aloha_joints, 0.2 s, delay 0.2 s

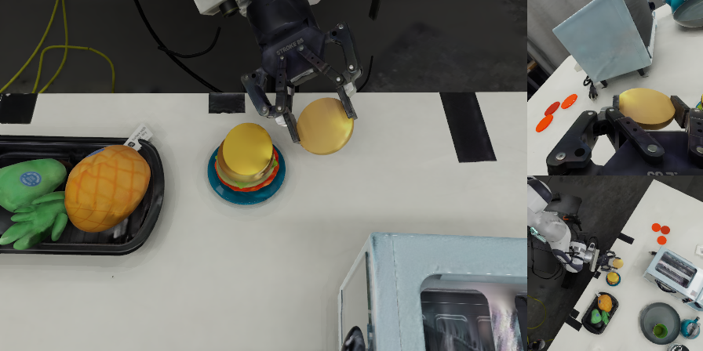R joints -38 37 13 -136 147 116 28, 589 -124 82, 96 11 -27, -3 -87 -49, 64. Camera 873 -268 564, -44 12 -89, 24 97 1
[-0.659, 0.647, 0.234, -2.367, 2.557, 2.029, 0.486, 0.73]

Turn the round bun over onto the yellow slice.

[-0.873, 0.598, 0.425, -2.398, 2.639, 2.137, 1.348, 0.27]
